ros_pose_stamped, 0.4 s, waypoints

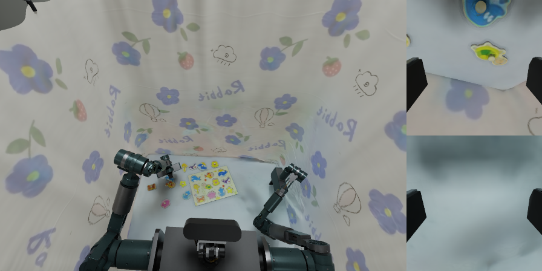R 422 -405 77, -4 5 -100, -100 0 4, 80. L 522 288 97, 45 23 -86, -46 89 -1, 80. Camera -71 21 1251, 62 3 -79, 5 -100 0
right_pose: {position: {x: 0.4224, y: -0.4049, z: 0.0770}, orientation: {x: -0.707, y: 0.706, z: 0.033, w: 0.005}}
right_gripper: {position: 0.0799}
left_pose: {position: {x: 0.5223, y: 0.2875, z: 0.0968}, orientation: {x: -0.228, y: 0.938, z: 0.059, w: 0.254}}
left_gripper: {position: 0.0798}

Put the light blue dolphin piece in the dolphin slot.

right_pose: {position: {x: 0.4232, y: -0.4037, z: 0.0788}, orientation: {x: -0.707, y: 0.706, z: 0.033, w: 0.005}}
left_pose: {position: {x: 0.5131, y: 0.2903, z: 0.0903}, orientation: {x: -0.249, y: 0.934, z: 0.062, w: 0.248}}
